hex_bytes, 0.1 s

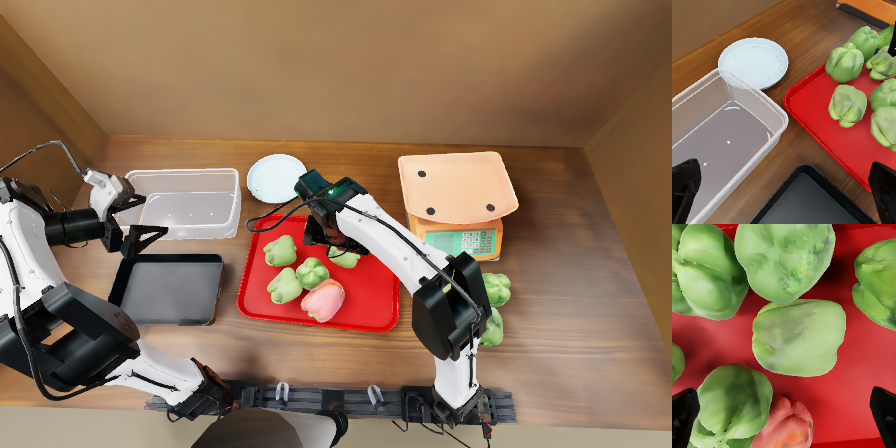R 5 709 335, 4 99 17, 98 -1 -21, 95. L -377 573 333, 61 59 53, 67 -3 -75, 96. Camera 845, 0 88 48, 100 0 0

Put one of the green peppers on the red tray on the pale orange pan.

8008008007FD809804012800800800800800800000
